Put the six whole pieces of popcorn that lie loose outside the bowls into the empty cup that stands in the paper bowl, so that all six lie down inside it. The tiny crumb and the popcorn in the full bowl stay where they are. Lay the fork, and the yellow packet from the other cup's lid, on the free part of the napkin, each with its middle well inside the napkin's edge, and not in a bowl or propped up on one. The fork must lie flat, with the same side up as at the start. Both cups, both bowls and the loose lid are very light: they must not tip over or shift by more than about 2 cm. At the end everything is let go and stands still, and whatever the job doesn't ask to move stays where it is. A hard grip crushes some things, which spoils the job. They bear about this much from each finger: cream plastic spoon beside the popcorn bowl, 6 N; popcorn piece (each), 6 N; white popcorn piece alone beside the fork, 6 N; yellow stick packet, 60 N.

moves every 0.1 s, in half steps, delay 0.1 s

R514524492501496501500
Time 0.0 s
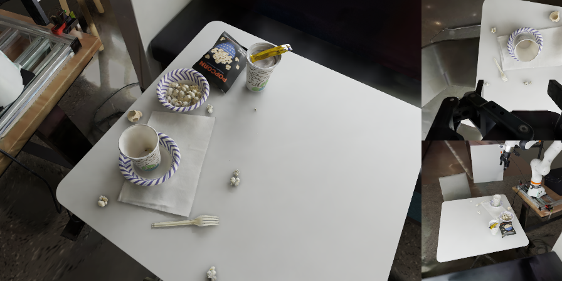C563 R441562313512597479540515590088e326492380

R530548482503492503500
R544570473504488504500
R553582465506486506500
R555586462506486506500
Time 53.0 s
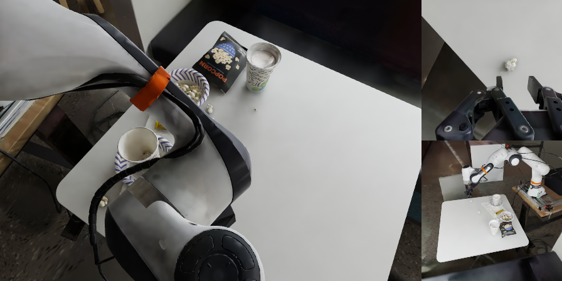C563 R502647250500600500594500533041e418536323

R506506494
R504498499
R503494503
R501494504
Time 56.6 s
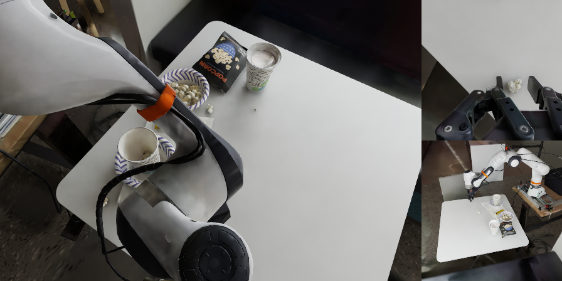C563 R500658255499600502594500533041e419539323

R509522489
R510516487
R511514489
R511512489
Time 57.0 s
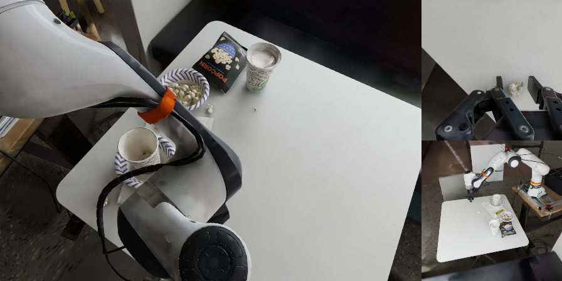C563 R500659255499600502594500533041e419540323

R511512489
R510512490
R509510492
R507506493
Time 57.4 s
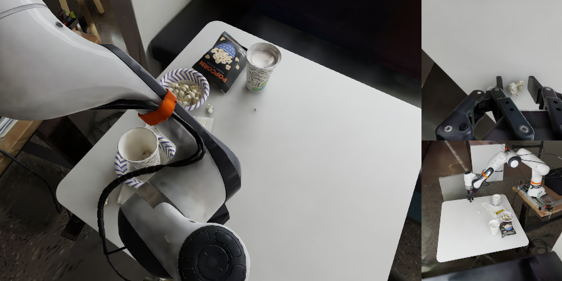C563 R500661254500600501595500533041e420540323

R507502493
R506498494
R503498497
hold
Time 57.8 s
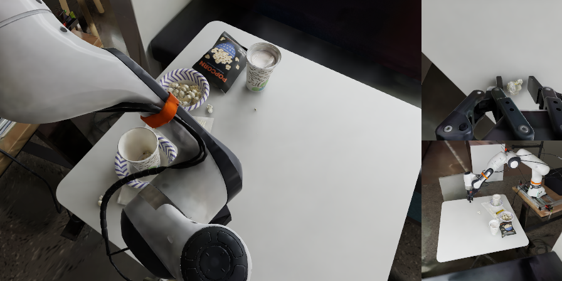C563 R501661254500600500595500532041e420542323

hold
hold
hold
hold
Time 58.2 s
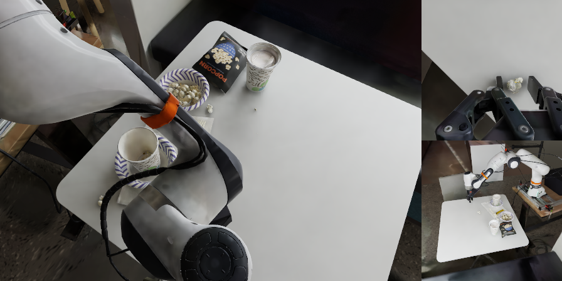C563 R501661253500600500595500532041e420542323

hold
hold
hold
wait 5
R500498500500500500479
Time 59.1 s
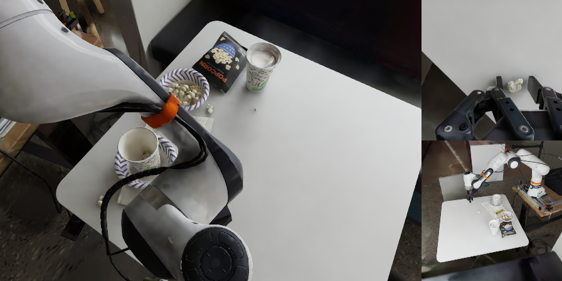C563 R501661254500600500595500532041e420542323

R500498500500500500479
R500498500500500500482
R500498500500500500492
hold
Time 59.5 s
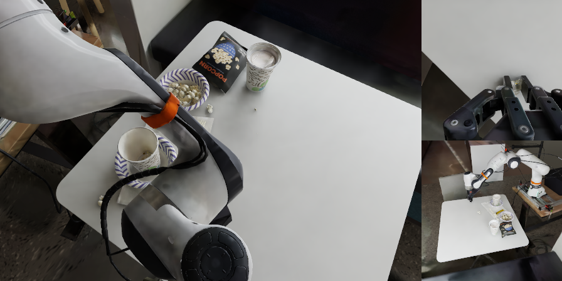C563 R501661254500600500595500532020e420542323

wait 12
R496472507
R490446513
R476434535
R459432558
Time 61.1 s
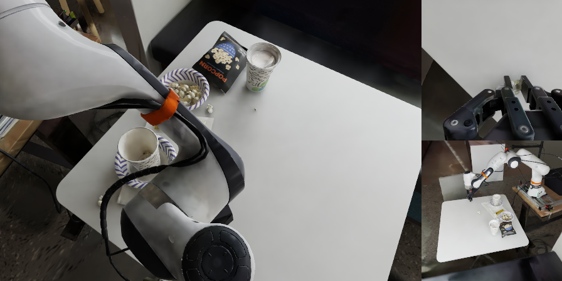C563 R502658254500600500595500532020e420540324

R444440577
R434446587
R432450590
R429452590
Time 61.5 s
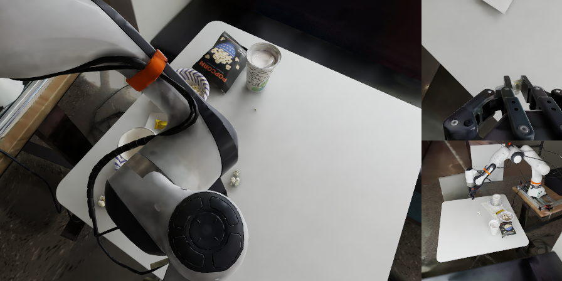C563 R498649262499600501595500532020e417528329

R440464568
R442464566
R440462568
R436458575496498499500
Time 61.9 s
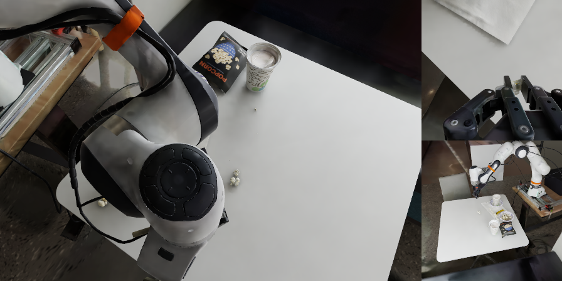C563 R491643272499600502595500532020e412517334

R449466559494496497500
R446462562493496499500
R443460565493496499500
R439456572493496499500
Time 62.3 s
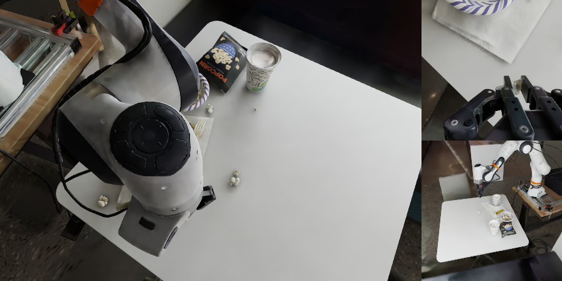C563 R485639281500600503595499532020e406509339

R452464556493496499500
R449462559493496499500
R446460562493496499500
R442456569493496499500
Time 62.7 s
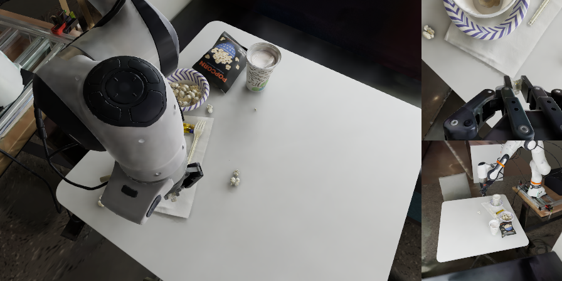C563 R480633290499600503595500532020e400502344

R452464553492496497500
R449468559492496497500
R445472563492496497500
R440474573493496496500
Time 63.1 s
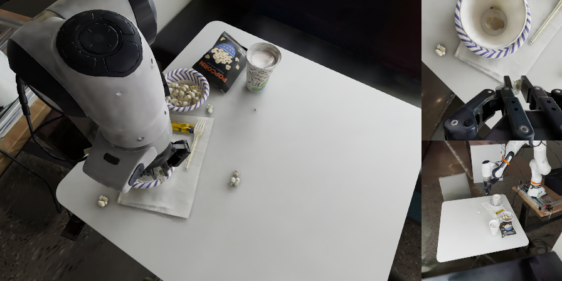C563 R474629299499600503595500532020e392496349

R452480556493496496500
R453498558493496496500
R452514556493496496500
R452528559493496496500
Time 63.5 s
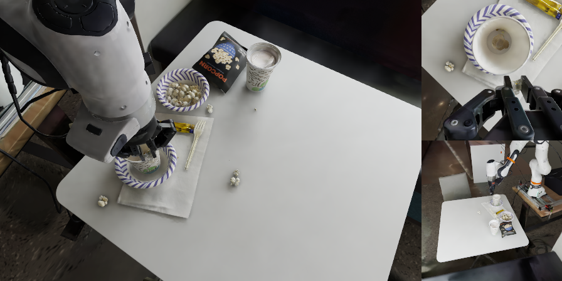C563 R468627308499600503595500532020e385492352

R463540545493496496500
R476542530493496496500
R487540515493496496500
R496536507494496497500
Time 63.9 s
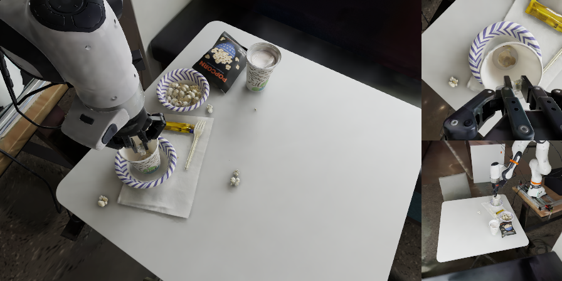C563 R462633314499600503595500532020e384491354

R500534503494496497500
R504530501494496497500
R506528503494496497500
R507528504496496496500
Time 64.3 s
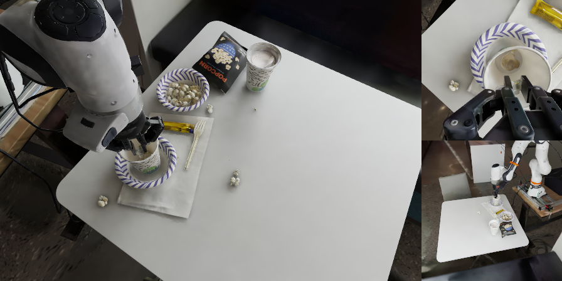C563 R461636314498600502595501532020e386492353

R507526504496496496500
R506528506496496496500
R506524506496496496500
R506518506496496496500
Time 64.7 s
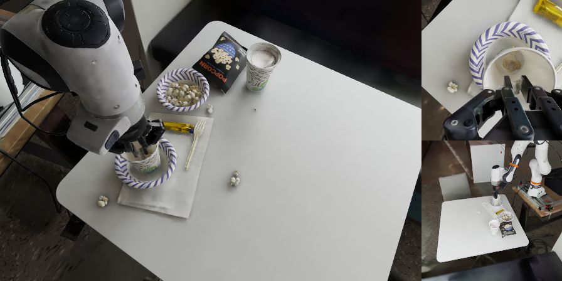C563 R461639314498600501594501533020e388493353

R506512506497496497500
R507508504
R507506504499496496500
R507506504497496494500
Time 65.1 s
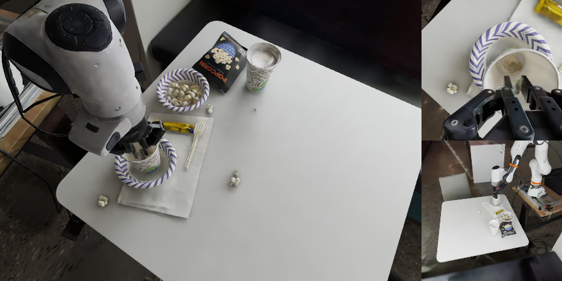C563 R461640314498600501594501533020e389493353

R506506503
R501506501
R497502500
hold
